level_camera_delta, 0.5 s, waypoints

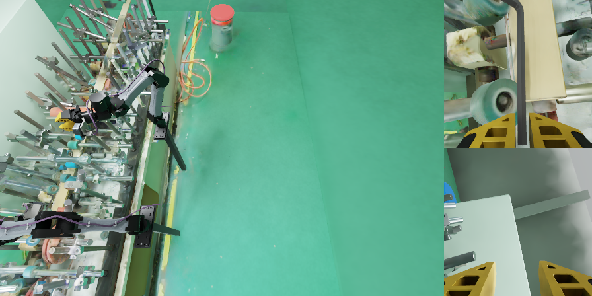R -687 747 466, -85 -24 -46, 13 -96 26, 28. L -887 1063 131, -13 83 55, 97 23 -11, 6. Camera 2034, 0 91 42, 100 0 0

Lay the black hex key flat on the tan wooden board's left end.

R500500500500500500501 L509534496506493484494
